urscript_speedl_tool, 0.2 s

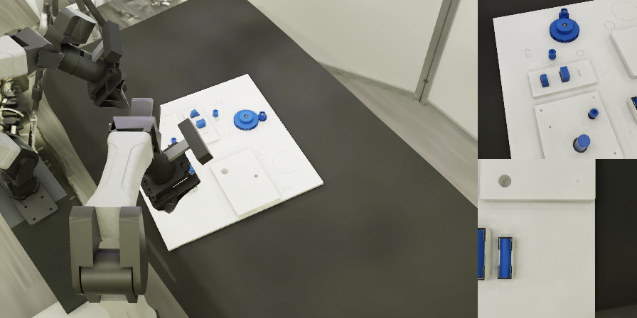R -148 983 604, 34 93 17, 45 0 -89, 48. L -257 959 857, 73 67 15, 20 1 -98, 51. Camera 1098, 0 81 58, 100 0 0

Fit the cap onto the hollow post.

halt
